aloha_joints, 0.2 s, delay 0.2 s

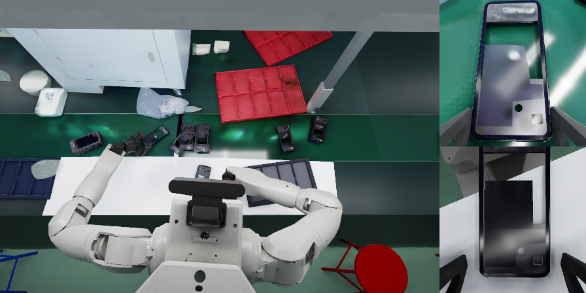R joints -35 -42 83 107 26 7 77, 260 -50 24, -40 12 -91, 32 95 -1, 89. L joints 4 54 -28 -78 27 12 34, 552 410 14, 51 -47 -72, -70 -71 -3, 73. Camera 21 -26 1413, 36 1 -93, 6 -100 2
[0.072, 0.951, -0.481, -1.366, 0.479, 0.210, 0.589, 0.81, -0.608, -0.731, 1.444, 1.872, 0.447, 0.129, 1.343, 0.98]

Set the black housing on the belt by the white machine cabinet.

[0.075, 0.950, -0.485, -1.364, 0.475, 0.207, 0.591, 0.69, -0.600, -0.722, 1.452, 1.848, 0.456, 0.148, 1.330, 1.00]
